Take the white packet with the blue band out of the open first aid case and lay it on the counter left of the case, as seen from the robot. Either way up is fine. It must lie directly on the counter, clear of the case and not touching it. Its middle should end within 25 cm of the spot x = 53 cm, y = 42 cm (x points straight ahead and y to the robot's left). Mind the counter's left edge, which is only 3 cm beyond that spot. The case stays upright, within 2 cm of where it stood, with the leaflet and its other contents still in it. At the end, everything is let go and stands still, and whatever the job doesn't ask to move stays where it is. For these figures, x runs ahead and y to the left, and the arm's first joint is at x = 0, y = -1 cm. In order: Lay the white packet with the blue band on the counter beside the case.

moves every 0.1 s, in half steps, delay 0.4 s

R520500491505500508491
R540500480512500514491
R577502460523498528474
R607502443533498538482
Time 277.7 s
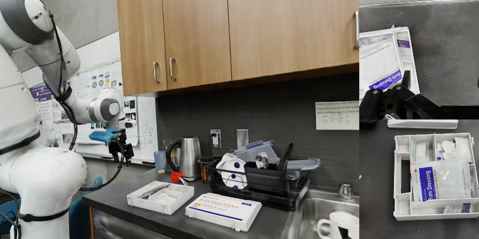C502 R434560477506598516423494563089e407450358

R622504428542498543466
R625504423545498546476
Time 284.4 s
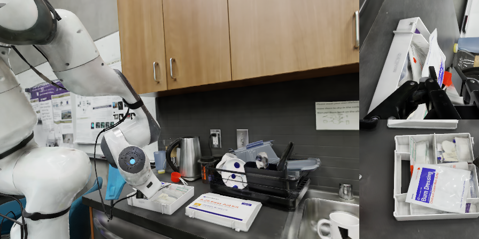C502 R458574456491548587504413549029e422453343

R510512515
R508506514
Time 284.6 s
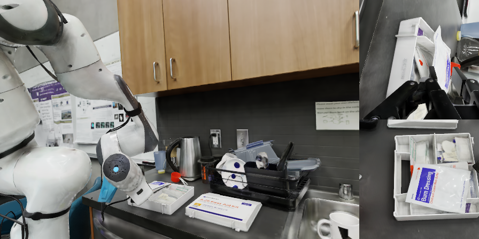C502 R457578456501548587513413548029e423452346

R508504514
R508502514
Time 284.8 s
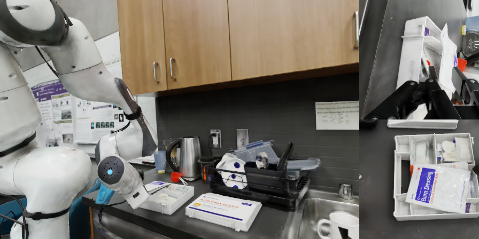C502 R457581455503550587516414549029e423451349

R508500514
R506502510
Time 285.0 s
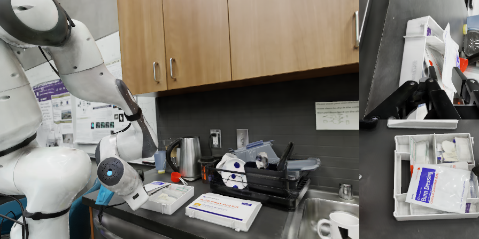C502 R457581456504550587517414549029e423451350

R503502507
R502502504
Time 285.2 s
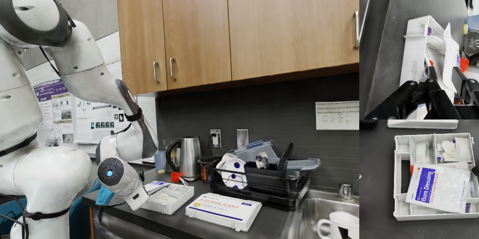C502 R457581456504550587517414549029e424451351

hold
hold
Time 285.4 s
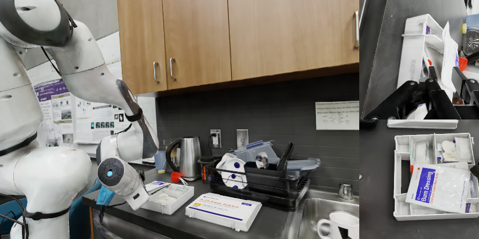C502 R458581457505549587516414548029e424451352

hold
hold
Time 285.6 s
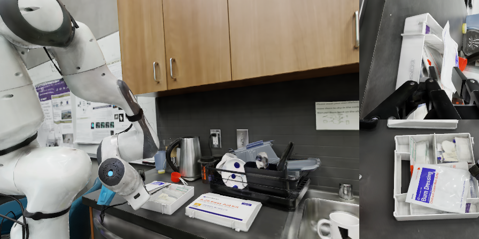C502 R458582457505550587515414548029e424451353

hold
R500502512
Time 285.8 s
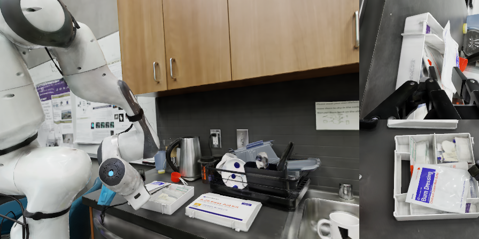C502 R458582457505550587515414549029e424451354

R501504522
R500506523
R501508526
R502510524
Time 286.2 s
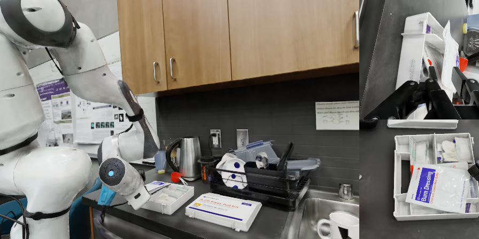C502 R458582458505550587515414549029e424451354

R500510523
R498510522
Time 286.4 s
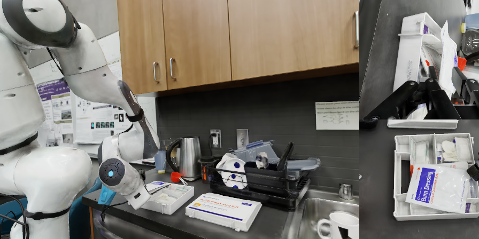C502 R458581459505549587516413548029e425450355

R498510522
R498510522
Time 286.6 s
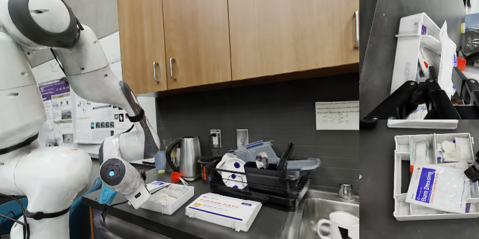C502 R459582461505549587516413547029e425450357

R499510518
R497508512
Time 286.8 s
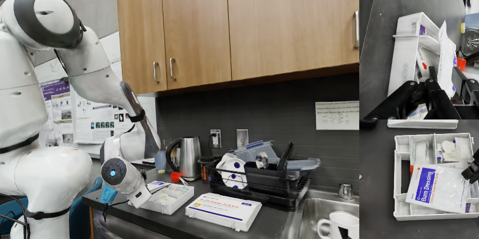C502 R459582462505549587516413547029e425450359

R499506506
R498504503
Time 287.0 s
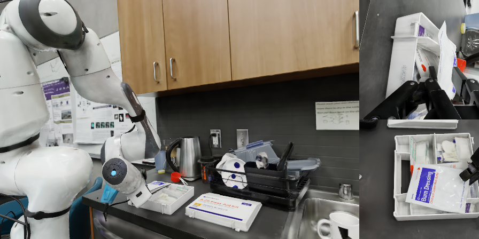C502 R459582464505549587516413548029e426450361

R498504503
R496504502
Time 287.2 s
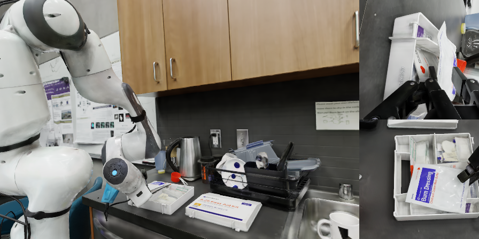C502 R459583465505549587516413548029e426450363

R497504501
hold
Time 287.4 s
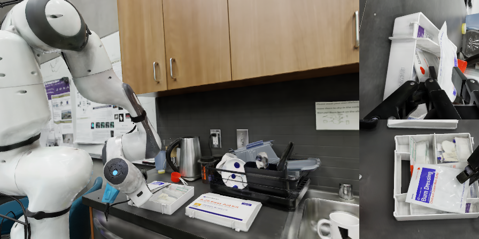C502 R459583465505549587515414548029e426450364

hold
hold
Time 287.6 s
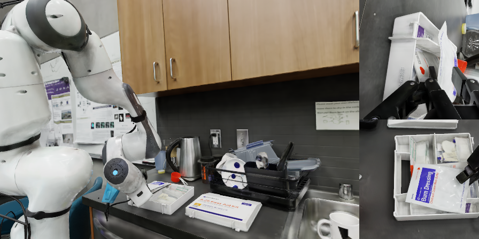C502 R459583465505549587515414548029e426450364

hold
hold
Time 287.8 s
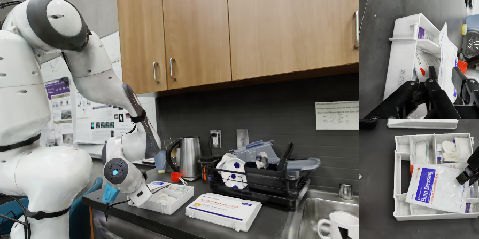C502 R458583465505549587515414548029e426450364

R503496499500500500471
R503492499500500500471
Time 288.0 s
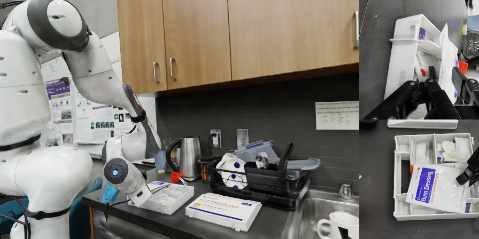C502 R458583466505550587515414548029e426450364

R503486499502500501474
R503478499503500499484
R500470496507500497490
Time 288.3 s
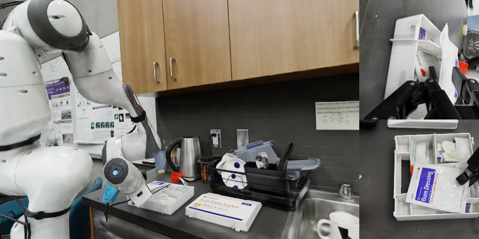C502 R458583466505550587515414548028e426450365

R500468493509498496492
R498454492513496494493
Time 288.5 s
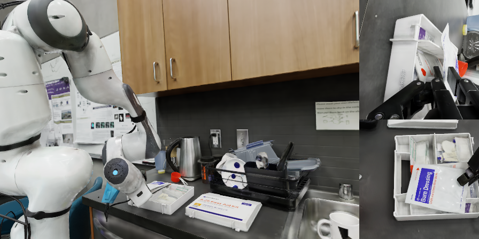C502 R458583466505549587515414548014e426450364

R496442488516492493494
R493420489516486493500
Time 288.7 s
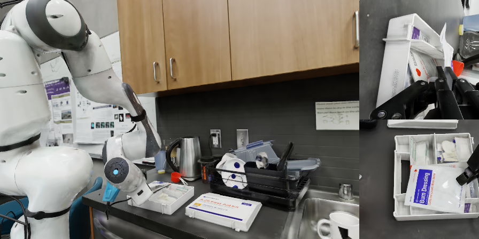C502 R459581467505548588515413546008e426450363

R490400489516480493500
R490412489512484496500
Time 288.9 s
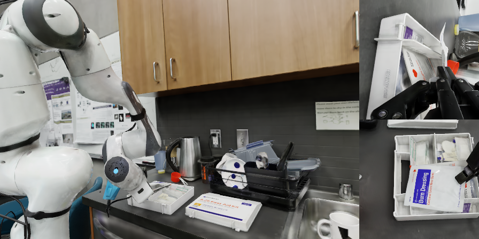C502 R459579468505545589514411544006e425450361

R492436486508492498497
R491462483505496499497
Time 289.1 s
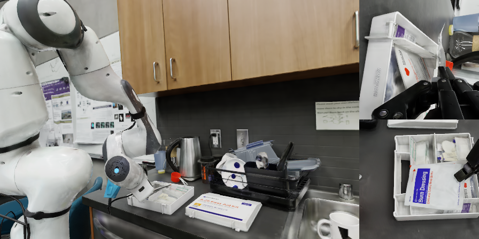C502 R460576468504543590512410542004e425450359

R490482482
R491492483
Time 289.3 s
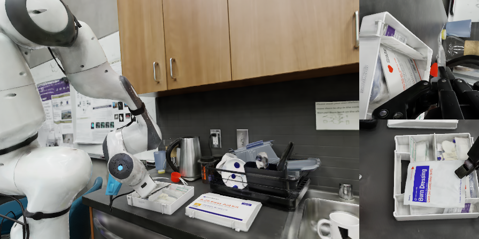C502 R460570469501540592508409540004e424451354

R493492484
R496492488
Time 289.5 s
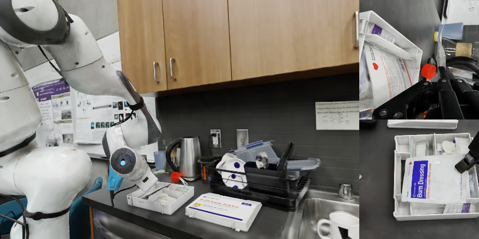C502 R460566469500537593507408537004e422451349

R498490492
R499492495
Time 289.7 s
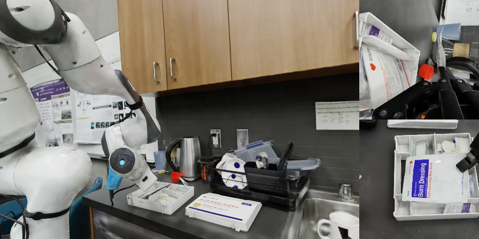C502 R459565469499537593506407537004e422452347

R501496498
hold
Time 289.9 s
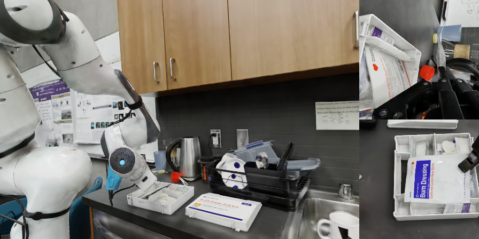C502 R459565468499537593506407537004e422452346

R502504501e510500499
R502504501e511500502
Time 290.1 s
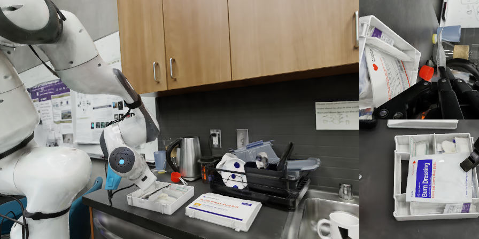C502 R458564467498537593506407537004e421452344

R499504502
R495504504
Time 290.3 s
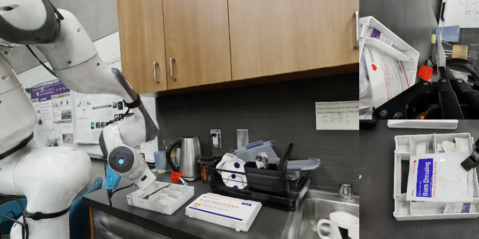C502 R458563467498537593506407537004e421453343

R495502504
R498502503
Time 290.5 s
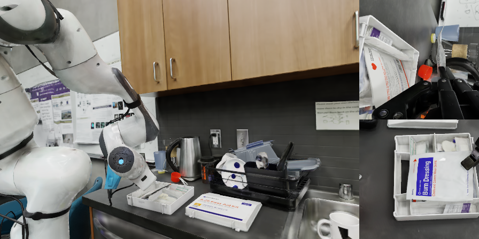C502 R459563467499536593507407536004e421453343

hold
R503500502
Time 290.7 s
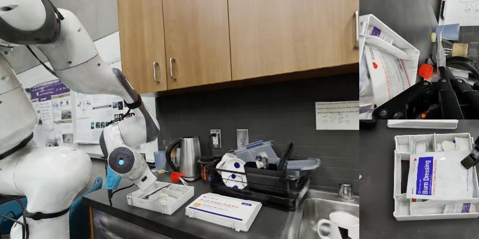C502 R459564467499536593507407536004e422453343

R505500503
R505500503
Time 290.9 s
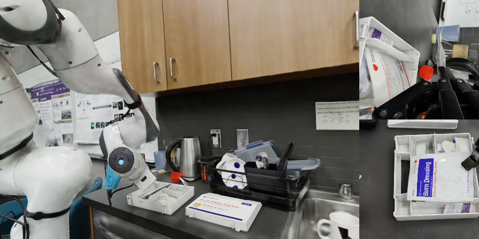C502 R458564467498537593507407537004e422453343

R505500503
R503500502
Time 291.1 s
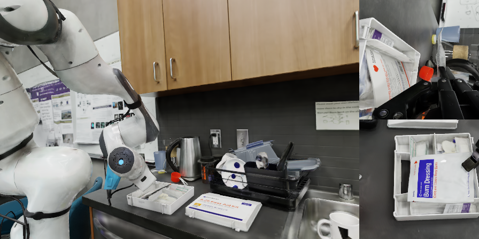C502 R458564467498537593507407537004e422453343

hold
hold
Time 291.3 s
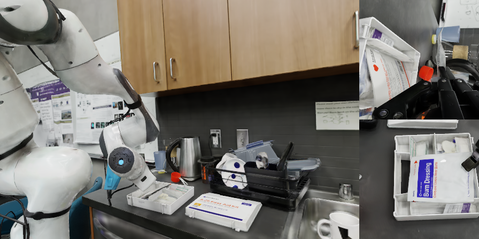C502 R458564467498537593506407537004e422453343

hold
R480504521
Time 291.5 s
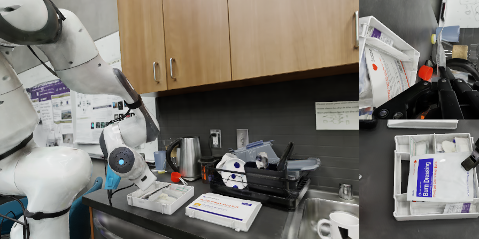C502 R458564467498537593506407537004e422453343

R462504540498498499497
R442506561
R431510573497494498497
R431514573497494498497
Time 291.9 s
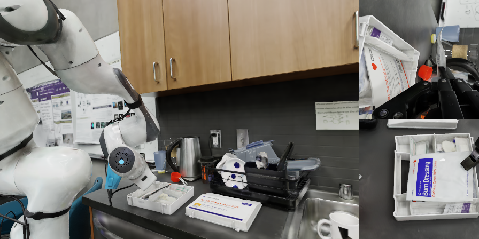C502 R458564467498537593506407537004e422453343

R433520574497494498497
R435522573
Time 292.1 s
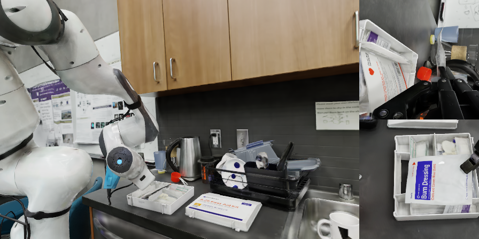C502 R456563470499536593506407536004e423452344

R438522572499496497497
R437530574
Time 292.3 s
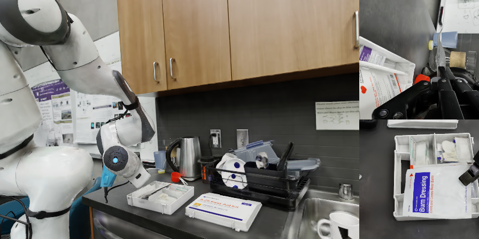C502 R451563474497536593505407536004e423452348

R437536574501496498497
R440540573
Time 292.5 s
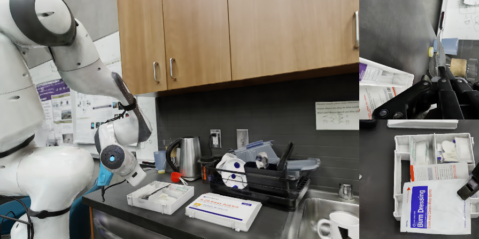C502 R446564479496537593505407537004e423451353

R445554569501496498497
R447564566
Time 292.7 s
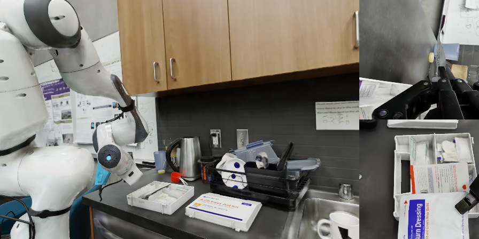C502 R441565484495538593504407538004e423450359

R452570560501496498497
R461580549
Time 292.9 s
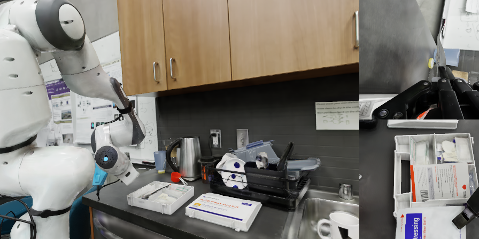C502 R436567489495538593503407538004e423450365

R471586541
R483578529
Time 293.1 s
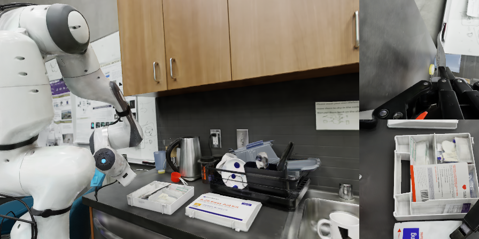C502 R432570493494537592502407538004e422450372

R489566519
R492546514
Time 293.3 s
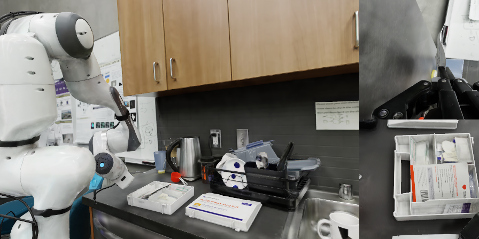C502 R428574497493538592501407538004e421451379

R494526510
R493512508504500500539
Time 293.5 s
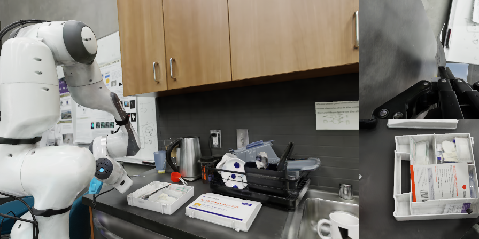C502 R426580499492538592500408538004e420453387

R495504504504500500539
R495502501503502502537
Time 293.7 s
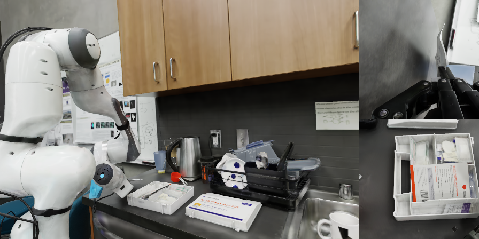C502 R426585500492539592500408539004e419454392

R495500501503502502527
R495500501503502502517
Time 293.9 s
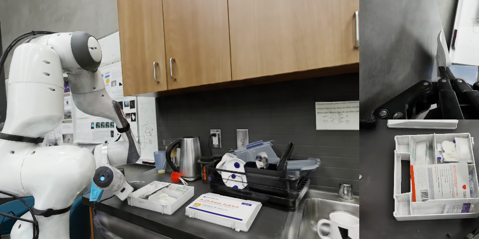C502 R426587501492539592500408539004e419455395

R495500501503502502508
R495502501
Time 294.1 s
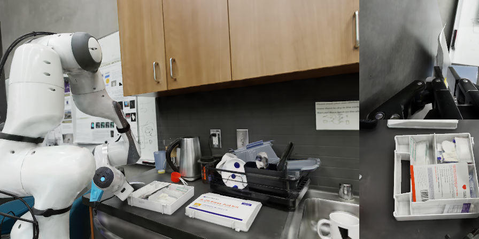C502 R426587501492539592499408539020e419455396

R498502499
hold
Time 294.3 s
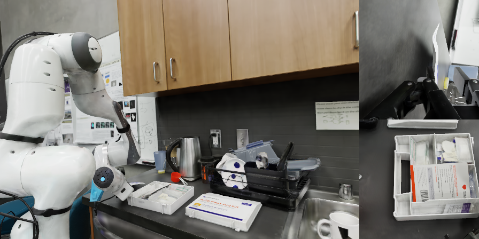C502 R426587501492538592500408539038e419456396

R507500497
R507498497
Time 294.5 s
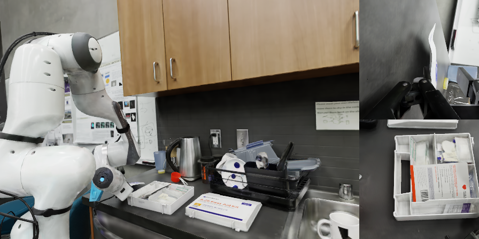C502 R425587502492538592500407538042e419456396

R505498496
R502498497
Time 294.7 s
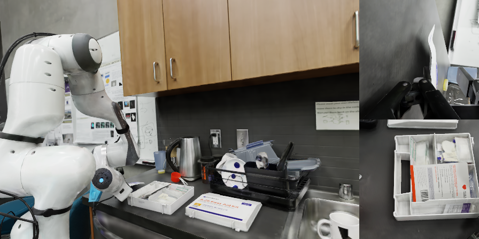C502 R424587502492537592500407538042e419456397

R501502482488500500500
R502504469476500497500
